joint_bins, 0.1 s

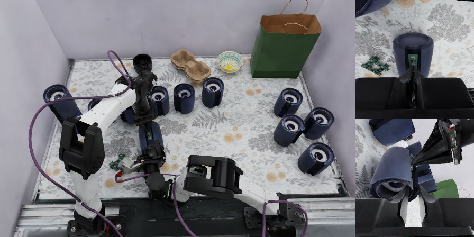R joints 77 135 62 80 65 -71, 269 94 85, 98 20 5, 4 -40 91, 18. L joints -27 113 96 -65 -3 -36, 334 119 103, 15 -3 -99, 16 -99 5, 0. Camera -178 11 952, 54 -1 -84, -6 -100 -3

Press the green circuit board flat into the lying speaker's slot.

128 128 128 128 128 128 0 128 129 126 130 128 128 0
